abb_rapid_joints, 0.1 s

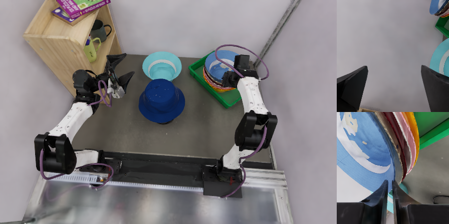R joints -2 97 86 -44 5 97, 452 -303 194, 55 -10 -83, -82 15 -56, 6. L joints -3 71 47 40 60 61, 363 160 366, 45 -88 13, -18 -23 -96, 86. Camera -164 -47 958, 47 3 -88, 7 -100 0
T_ROB_R: MoveAbsJ [-2.1,97.2,86.1,-44.4,5.1,96.8], vmax, fine, tool0;
T_ROB_R: g_MoveTo 6.1;
T_ROB_L: MoveAbsJ [-2.8,70.8,47.1,40.0,60.1,60.9], vmax, fine, tool0;
T_ROB_L: g_MoveTo 86.0;

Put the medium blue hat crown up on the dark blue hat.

T_ROB_R: MoveAbsJ [-2.3,99.3,85.3,-41.4,5.0,96.7], vmax, fine, tool0;
T_ROB_R: g_MoveTo 5.4;
